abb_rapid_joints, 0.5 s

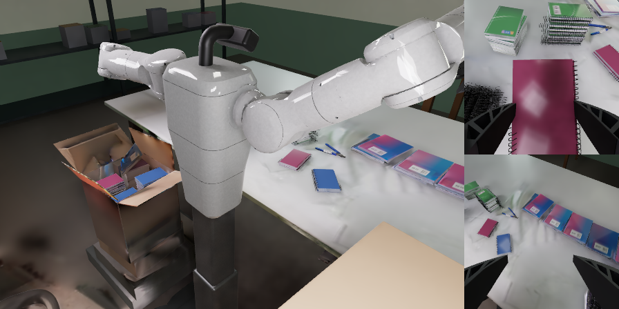R joints 88 -37 -85 -86 88 47 50, 459 -369 449, 50 31 -81, 52 -85 0, 89. L joints -13 10 33 -109 -81 35 -7, 400 391 125, 55 -23 -80, -26 -96 10, 82. Camera -534 -645 779, 58 63 -52, 74 -68 0
T_ROB_R: MoveAbsJ [87.8,-36.9,-84.9,-86.5,87.6,47.1,49.6], vmax, fine, tool0;
T_ROB_R: g_MoveTo 89.3;
T_ROB_L: MoveAbsJ [-12.7,10.2,32.5,-109.4,-81.1,35.3,-7.1], vmax, fine, tool0;
T_ROB_L: g_MoveTo 81.7;

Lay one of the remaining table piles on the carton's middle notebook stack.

T_ROB_R: g_MoveTo 89.8;
T_ROB_L: MoveAbsJ [-7.0,39.7,23.5,-108.0,-54.3,29.6,-32.4], vmax, fine, tool0;
T_ROB_L: g_MoveTo 41.1;
